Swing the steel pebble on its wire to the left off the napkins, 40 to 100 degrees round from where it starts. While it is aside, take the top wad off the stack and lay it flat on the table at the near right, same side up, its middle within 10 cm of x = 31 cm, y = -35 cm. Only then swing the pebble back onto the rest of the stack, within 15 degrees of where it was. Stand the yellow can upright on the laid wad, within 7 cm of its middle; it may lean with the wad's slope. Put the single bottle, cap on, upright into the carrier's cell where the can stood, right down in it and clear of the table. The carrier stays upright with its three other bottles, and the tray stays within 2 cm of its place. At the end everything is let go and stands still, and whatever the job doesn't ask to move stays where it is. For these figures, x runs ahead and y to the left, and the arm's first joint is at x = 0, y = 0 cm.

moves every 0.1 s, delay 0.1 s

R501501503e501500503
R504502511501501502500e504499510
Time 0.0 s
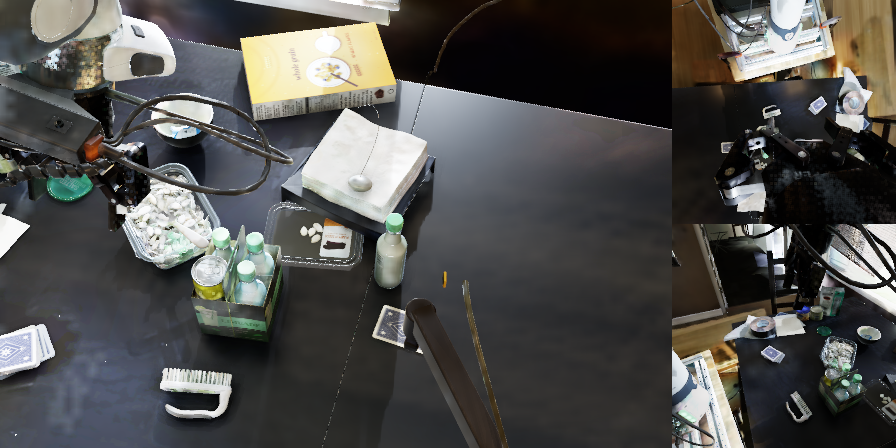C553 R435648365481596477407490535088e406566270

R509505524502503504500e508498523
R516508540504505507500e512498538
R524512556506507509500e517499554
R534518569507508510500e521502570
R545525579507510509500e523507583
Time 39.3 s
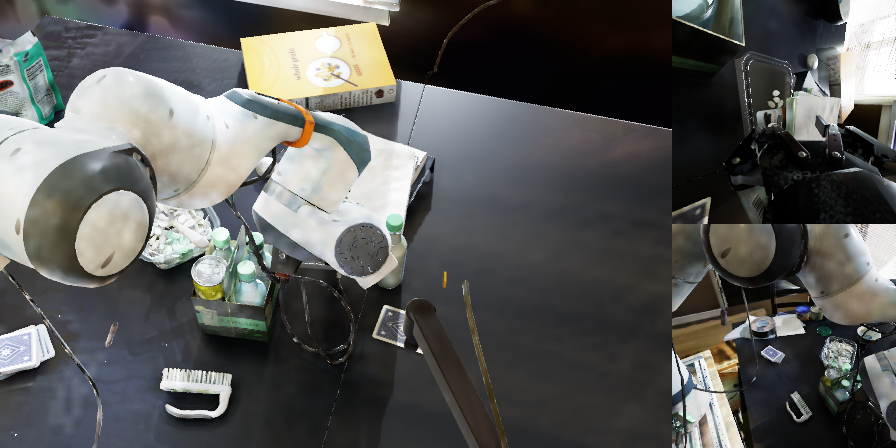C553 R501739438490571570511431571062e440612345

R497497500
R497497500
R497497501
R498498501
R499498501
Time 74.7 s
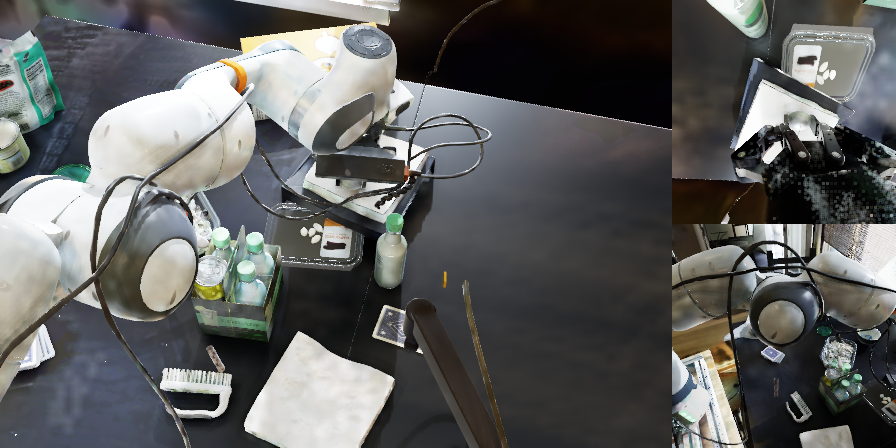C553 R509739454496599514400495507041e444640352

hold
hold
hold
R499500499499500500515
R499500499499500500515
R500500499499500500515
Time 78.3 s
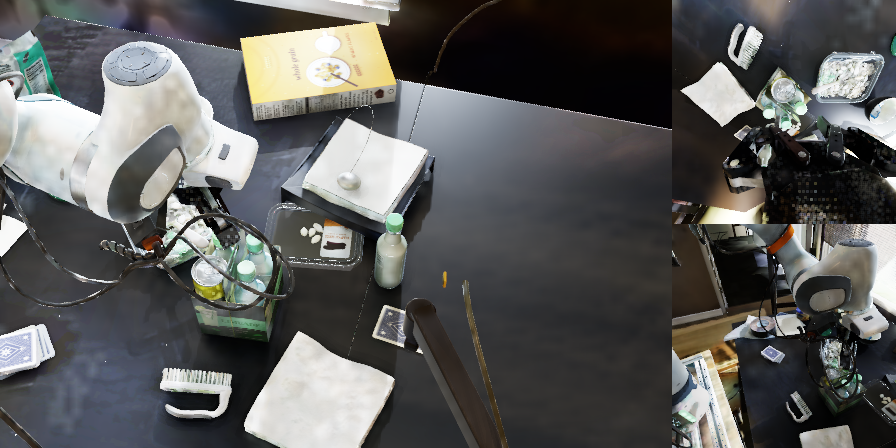C553 R460704403511598514451493587068e412571310

R475494475496518496500
R481508477496516496500
R487521480496513497500
R493519485496509498500
R498513491498505498500
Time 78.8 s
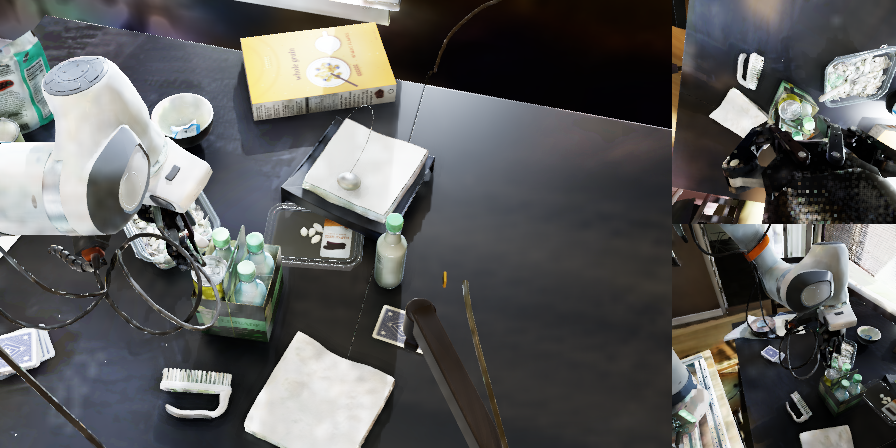C553 R453707396519598507470498595068e410570306

R501505498
hold
hold
hold
hold
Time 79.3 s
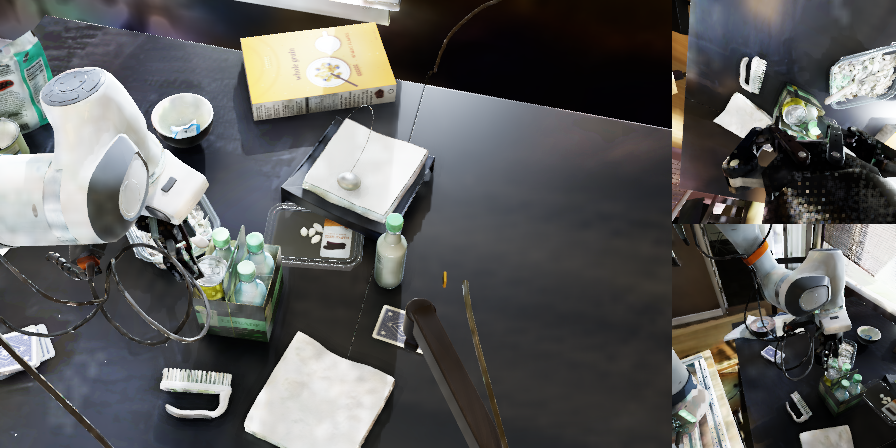C553 R453710394520598506473500596068e410570307

hold
hold
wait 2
R503509502
R506518503
R508526504
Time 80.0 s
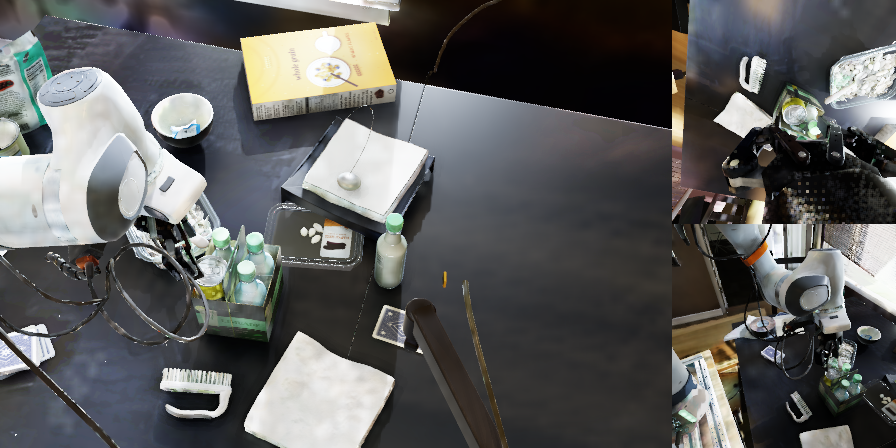C553 R453710394521598506473500596068e410571308

R509532504
R509533504
R509532505
R508529504
R507526503
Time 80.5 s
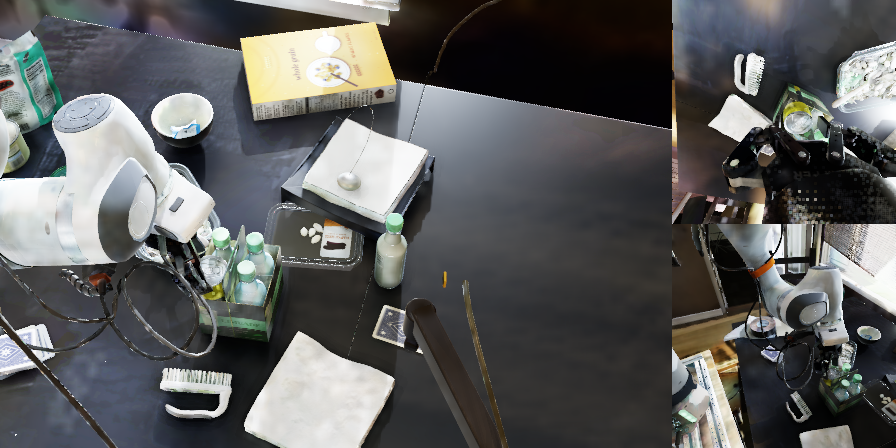C553 R455720394522597506474500597068e409574317

R505518503
R503511503
R502505504
R501503504500498502500
R501502504500498503500
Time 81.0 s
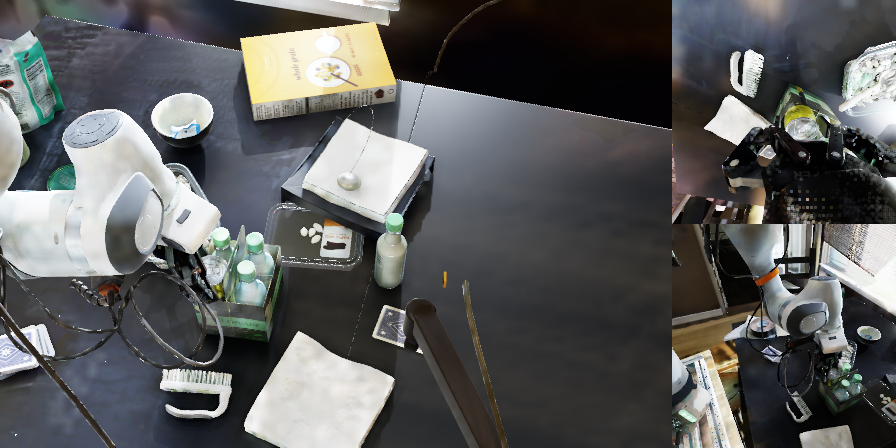C553 R456725394522597505474501597068e409577322

R501502503
R502502502
R501502501
hold
hold
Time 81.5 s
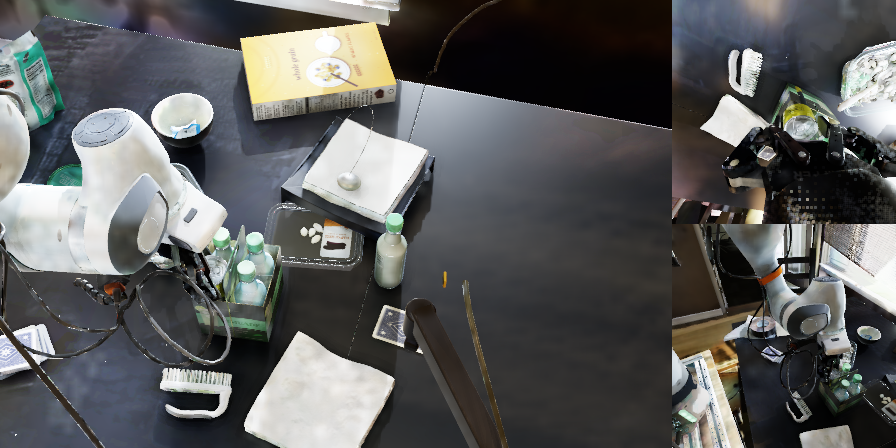C553 R456725395520598506473500596068e410577322

hold
hold
hold
hold
R500499499500501500460
R500499499500501500460
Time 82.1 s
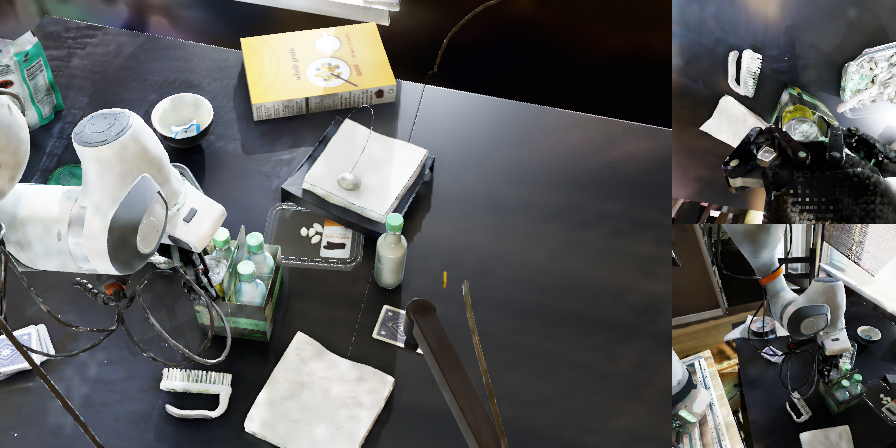C553 R456726395520598506472500596066e410577323

R500499499500500500460
R500499499500500500460
R500499499500500500460
R500499499500500500460
hold
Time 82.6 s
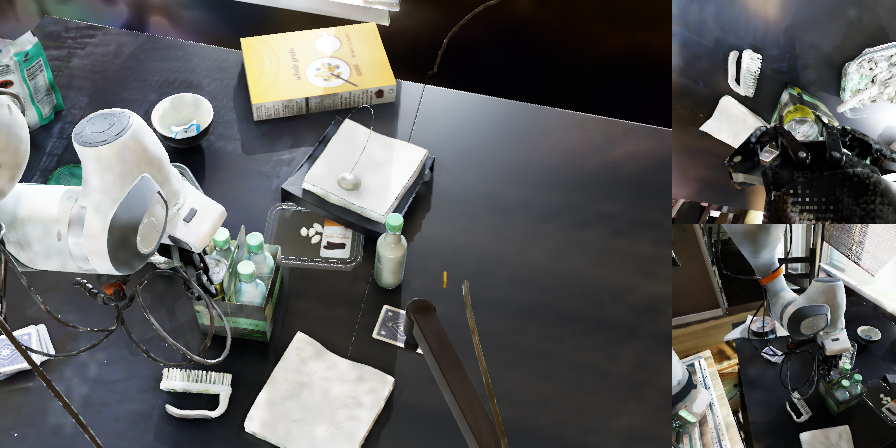C553 R456726395520598506473500596056e410577321

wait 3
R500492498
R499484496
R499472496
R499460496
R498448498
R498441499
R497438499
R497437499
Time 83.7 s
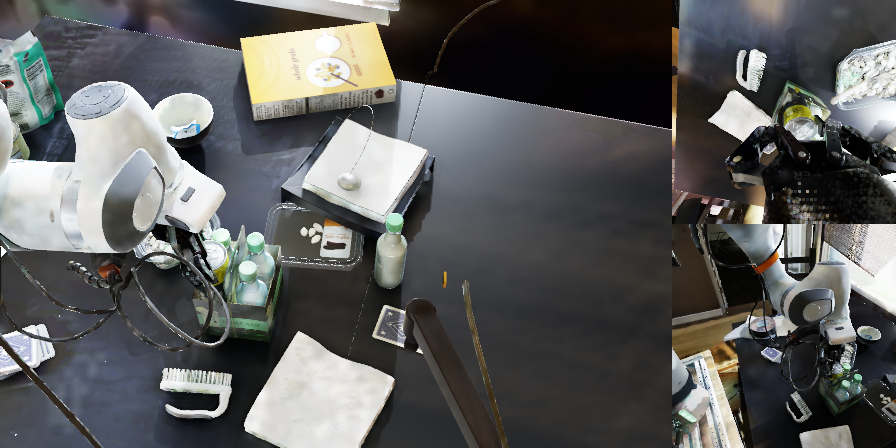C553 R457714395519598505472501596056e410573313

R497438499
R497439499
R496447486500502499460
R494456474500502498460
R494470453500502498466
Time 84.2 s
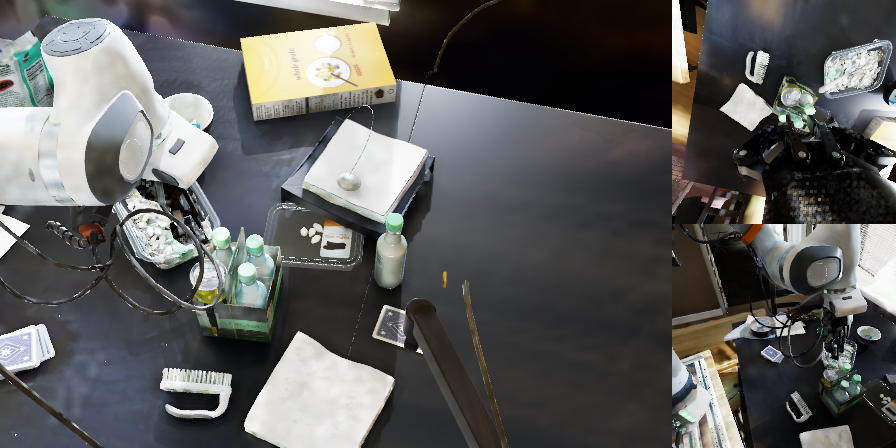C553 R457693394519598506472500596030e412568296

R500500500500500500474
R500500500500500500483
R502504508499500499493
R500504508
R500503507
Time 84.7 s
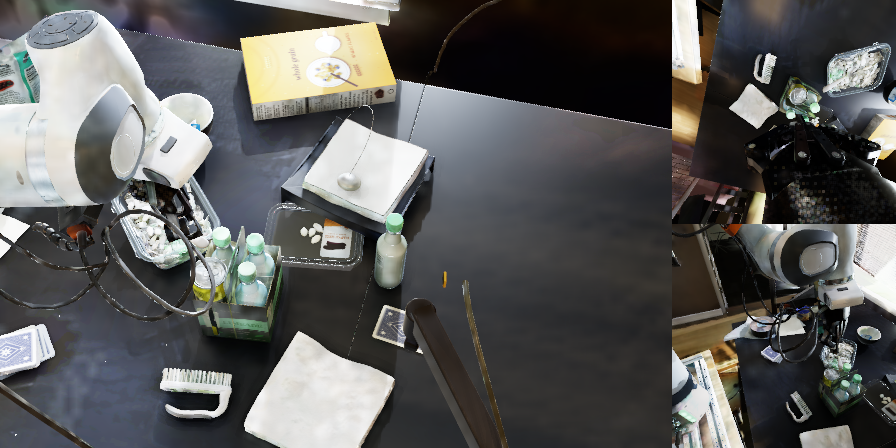C553 R456689390519598505472500596000e413567288

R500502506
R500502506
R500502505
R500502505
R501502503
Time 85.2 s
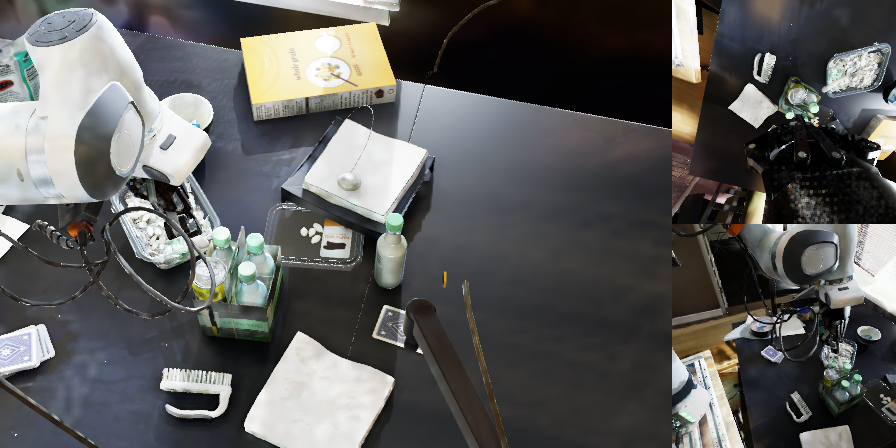C553 R456689391519598505471501596000e413567289

R501501502
hold
hold
hold
hold
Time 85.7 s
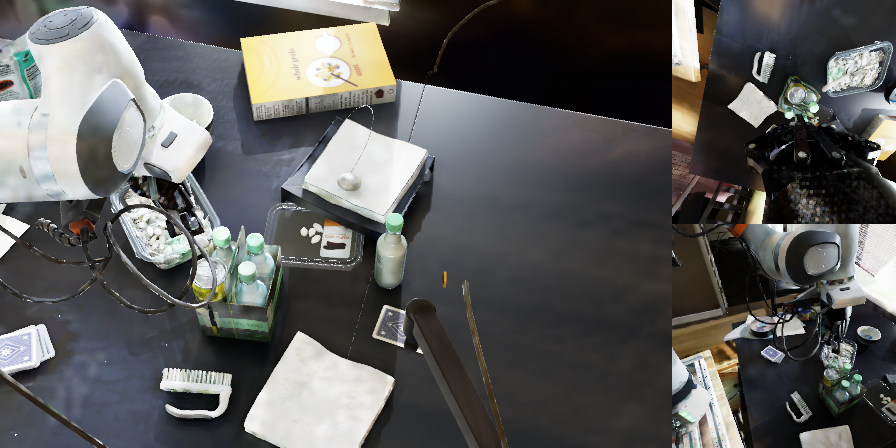C553 R457690391520598504472502596000e413567291

hold
R497513502501500500540
R494527504501500500540
R492540506501500500540
R491549506500500499540
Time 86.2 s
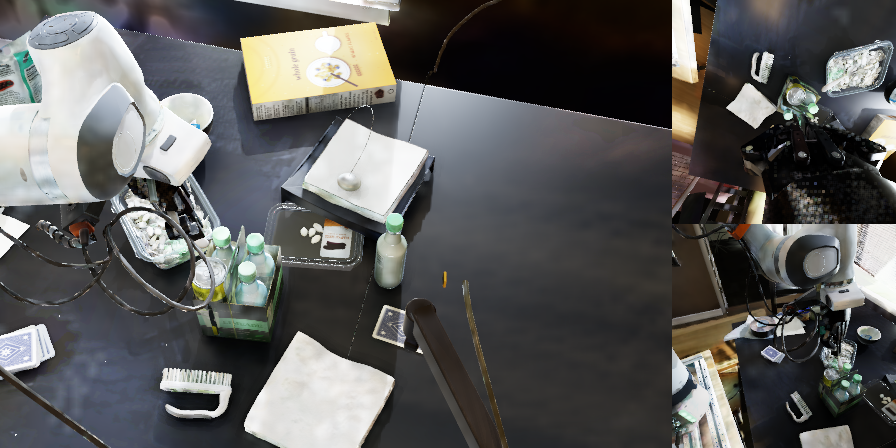C553 R456692392520598505472501596016e413567293

R491552506500500499540
R492552507500500499538
R494537505501500500529
R497522503501500500521
R498510502501500500512
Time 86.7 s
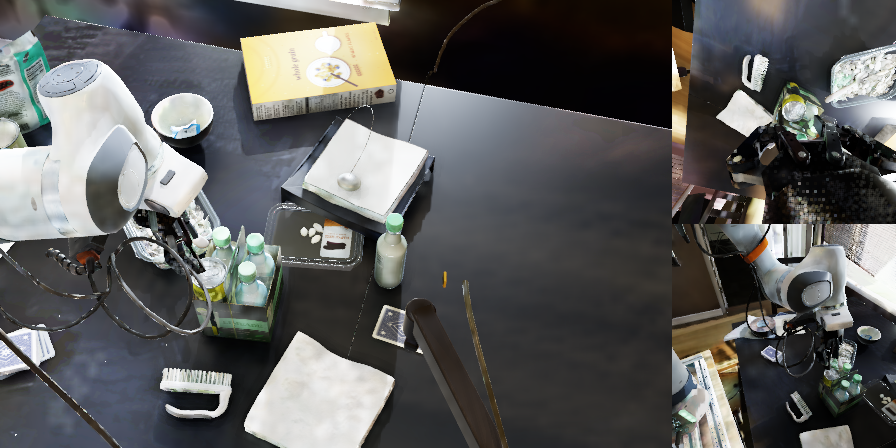C553 R453709394521598504472502596060e410570307

R498502502
R497500502
R497500502
R497500501
R498500500
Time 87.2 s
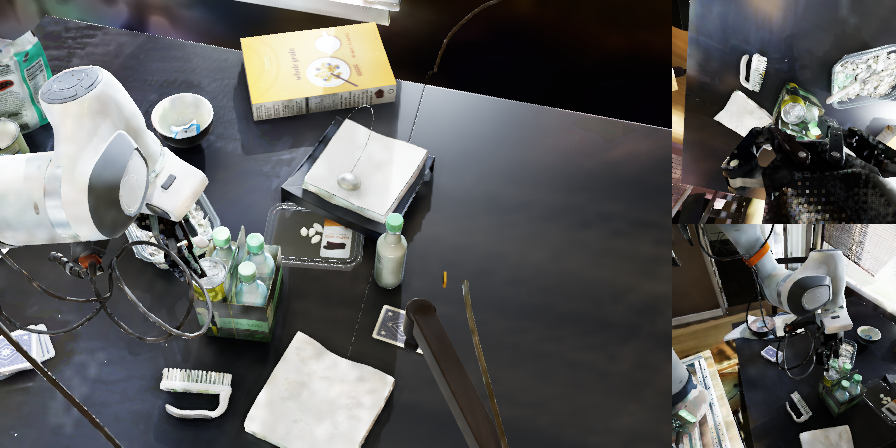C553 R453710395522598505472501596068e409571309

hold
hold
hold
R500500498
R500500498
hold
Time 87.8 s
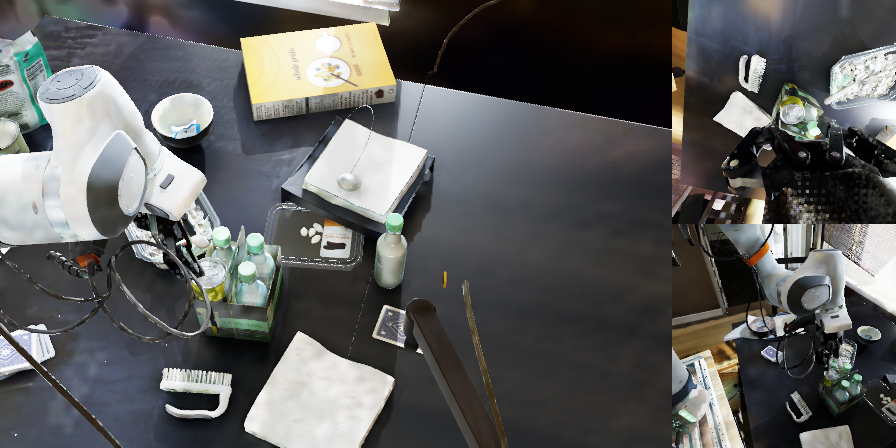C553 R453710395521598505472501596068e409571309

hold
hold
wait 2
R503511499
R506523499500500501500
R508533499
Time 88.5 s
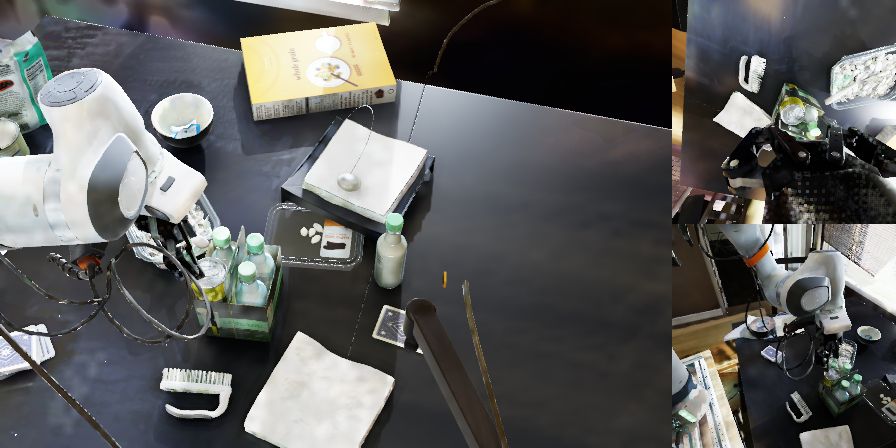C553 R453711395521598506473500596068e409571310

R511539501
R511540502
R510538501
R508527503
R507516504
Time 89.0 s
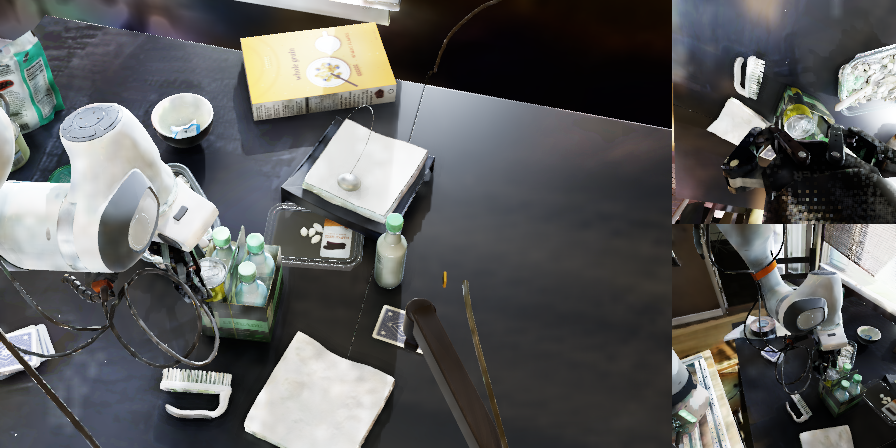C553 R454723393519598506475499597068e409575318

R506508505
R506503506
R506502506
R506502506
R505503504
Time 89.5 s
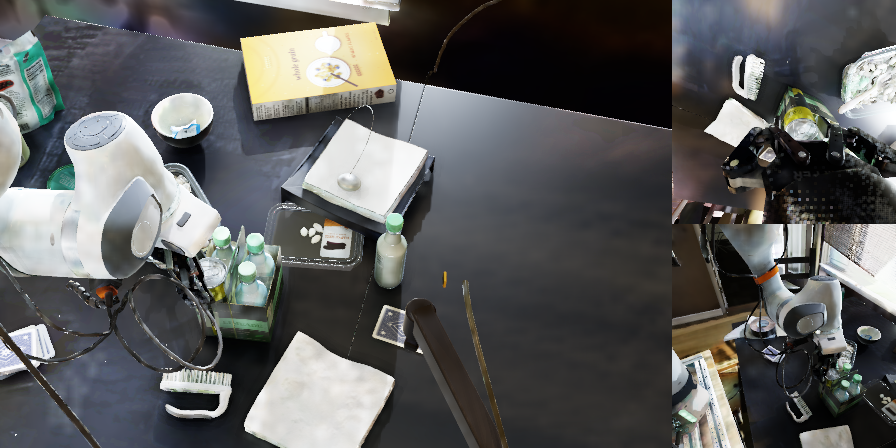C553 R455725393520598506474500597068e409576321

R503504503
R502503501
hold
hold
hold
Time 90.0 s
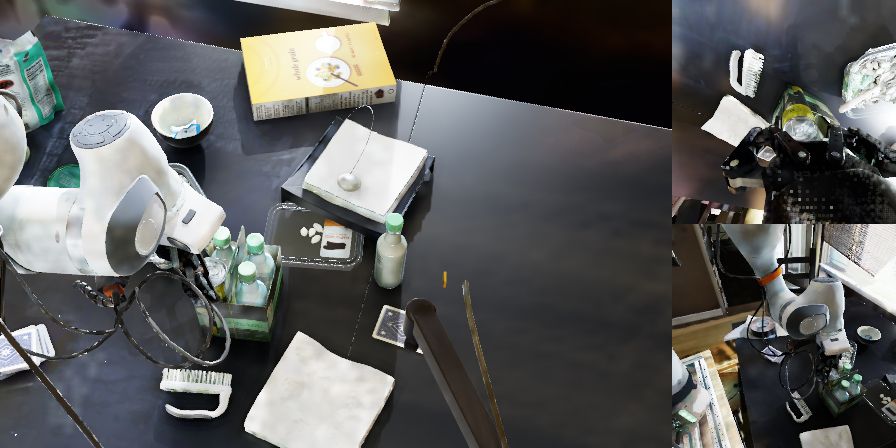C553 R456726394521598505472501596068e409577323

R499499499
R498499499
R498499499
R499499499
R499499499
R499499499
R499499499
R499499499500501501460
R499499499500501501460
R499499499500500500460
R499499499500500500460
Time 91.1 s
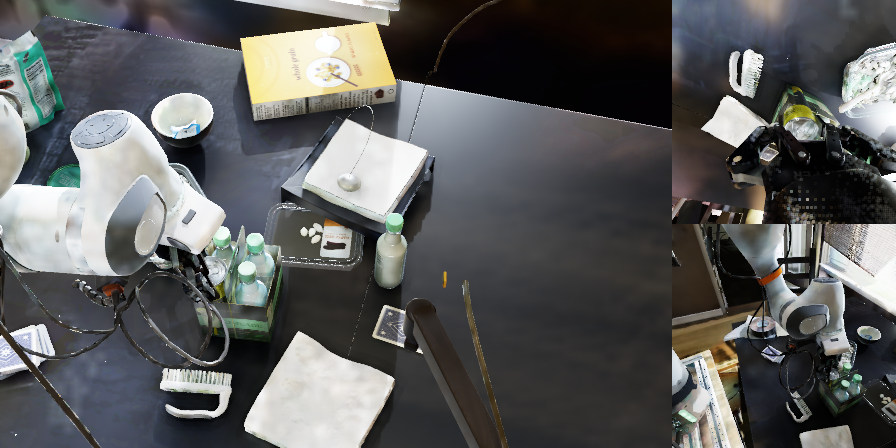C553 R456726394520598505473501596056e409577323

R499499499500500500460
R499499499500500500460
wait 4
R499491497
R499484496
R499472496
R499461498
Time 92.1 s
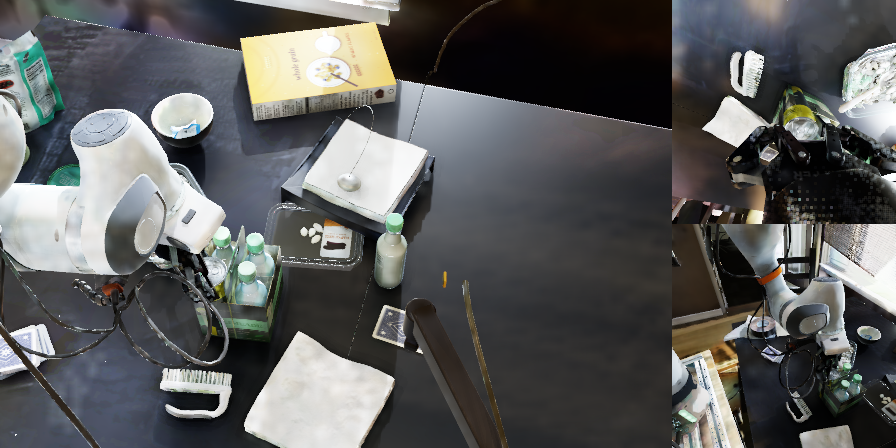C553 R456725394520598505473501596056e409577321

R500452499
R500447499
R500445499
R500444499
R500443500
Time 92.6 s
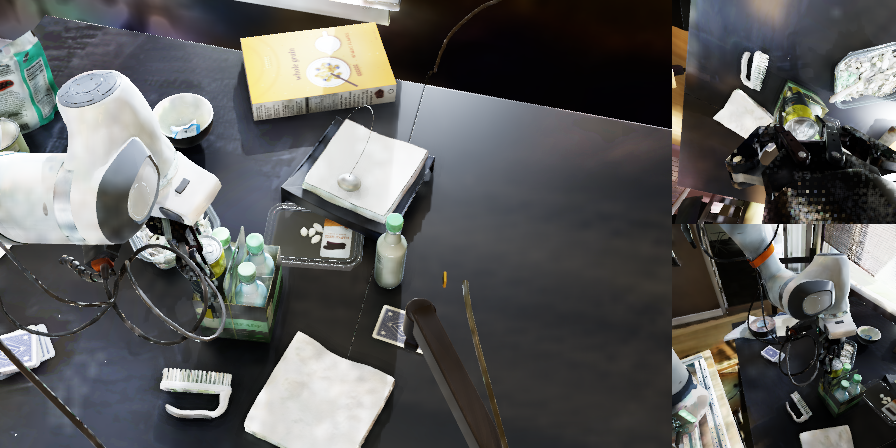C553 R456708394519598504471502596056e410570307

R501443501
R500447493
R499451485
R498464463
R495475445502502499490
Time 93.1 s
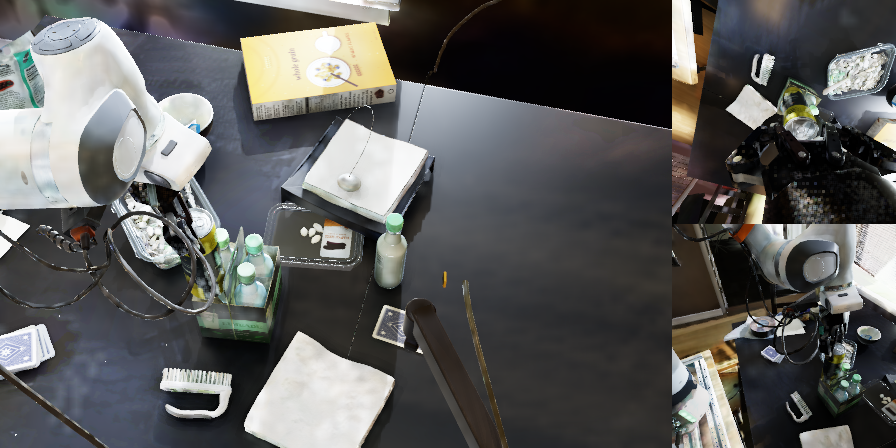C553 R455692391519598504471502596056e413567291

R508493436503505500490
R521504436503507500490
R540517444504509500490
R554525453504511499490
R563532461504512499490
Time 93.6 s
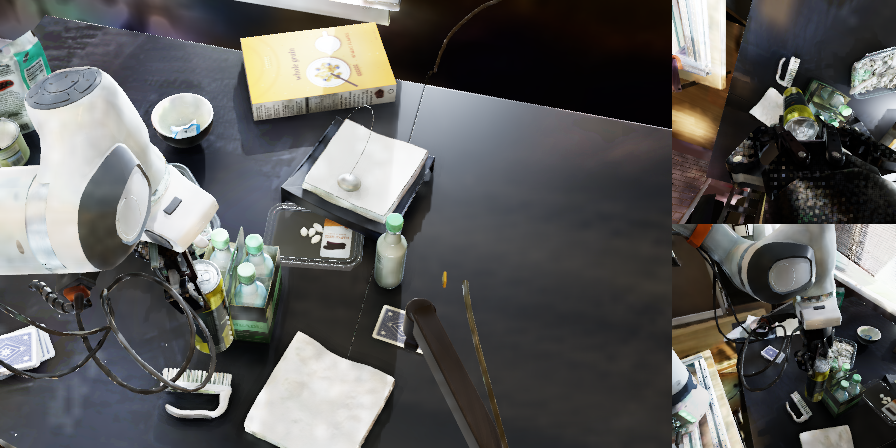C553 R462693368519598501478503597056e416567272

R568535465503512499490
R572538467502511498490
R576540467501510497490
R568542474500509496490
R561543480499508496490
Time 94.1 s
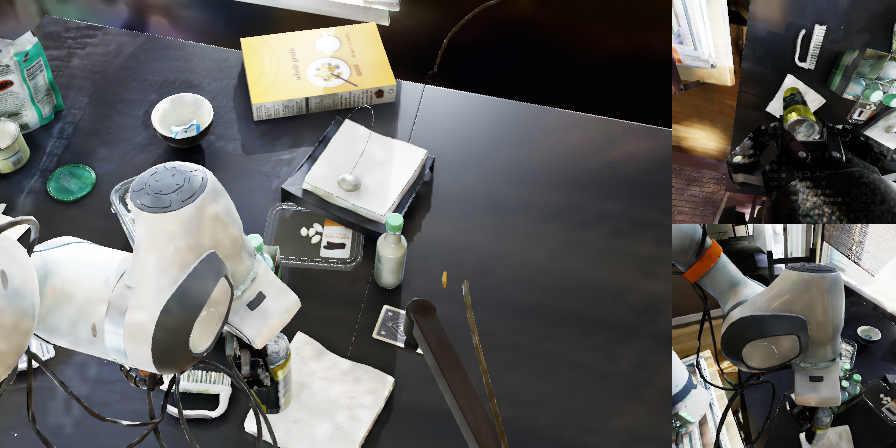C553 R483705351517599502493499600056e418567278

R545543493499505495490
R533543501498502494490
R525537505498500494490
R521531505498499494490
R521519504498499495490
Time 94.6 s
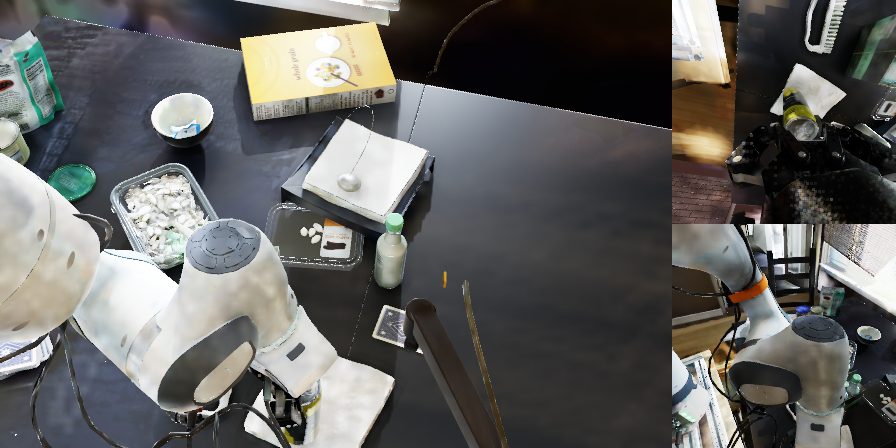C553 R490720347516599501499499600056e421570301

R521509504499500495490
R520502504500500496490
R518500504501500496490
R517500504501500496490
R517500504501500496490
